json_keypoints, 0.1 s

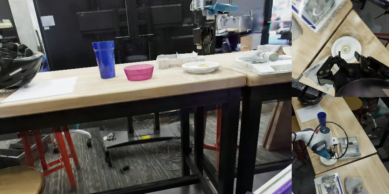R 491 -46 75, 0 0 -100, -30 95 0, 59. Camera -78 578 173, 82 -48 -32, -53 -85 -8
{"arm": {"points": [490.8, -46.0, 194.7, 503.5, -84.0, 74.8, 479.3, -8.2, 74.6]}}

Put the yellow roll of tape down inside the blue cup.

{"arm": {"points": [493.3, -46.1, 172.9, 506.0, -84.0, 52.9, 481.6, -7.9, 52.9]}}
